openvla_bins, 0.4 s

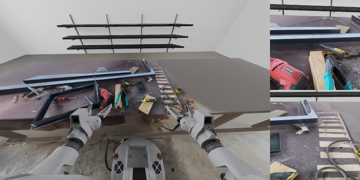R 285 115 505, 0 -37 93, 100 -1 0, 118. L -224 105 501, 1 -40 92, 100 -3 -3, 119. Base. Camera 652, 0 -71 -70

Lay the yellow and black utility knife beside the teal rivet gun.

127 130 130 125 128 126 252 128 128 128 128 128 128 252 129 130 128
